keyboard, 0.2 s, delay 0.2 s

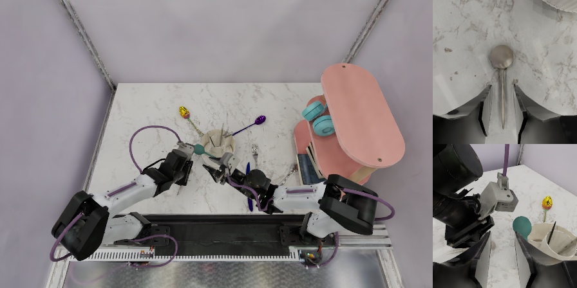R -32 759 359, -81 -7 58, 58 -13 80, 30. L -139 912 375, 23 79 56, 93 -1 -36, 25. Camera 956, -1 87 50, 100 1 0

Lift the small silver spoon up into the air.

R> d14 r11 s2 k10 q5 j5 L> x1
